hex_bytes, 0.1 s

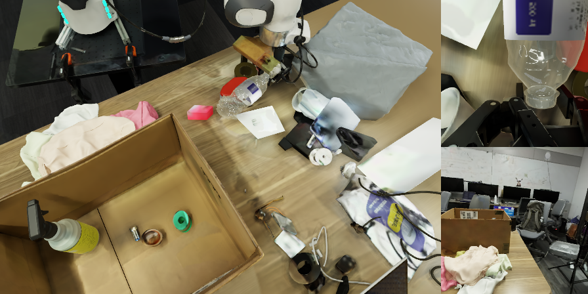R 143 702 601, 0 100 -1, -69 1 73, 37. Camera 797, 0 89 45, 100 0 0

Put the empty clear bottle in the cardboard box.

81A83571F7FC8007F5FFD
